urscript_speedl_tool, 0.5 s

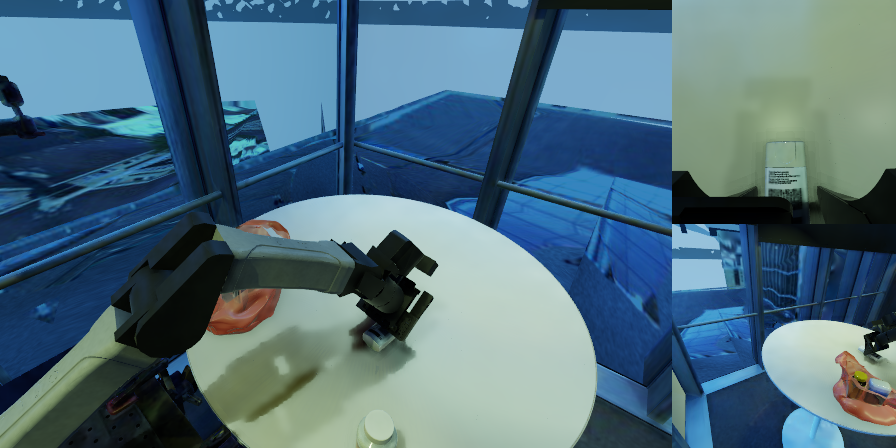R 131 537 458, 47 77 44, 68 0 -73, 67. Camera 553, 2 54 84, 100 -4 0

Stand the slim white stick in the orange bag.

speedl(in_tool([-0.002, 0.000, 0.001, 0.00, -0.01, 0.00]), a=5)
rq_move(255)
